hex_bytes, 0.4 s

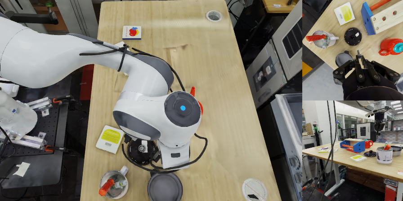R 50 681 162, -3 100 3, 66 0 75, 18. Camera 848, 1 89 45, 100 -1 0

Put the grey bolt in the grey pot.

58B5428D57FA8A37F8FFF
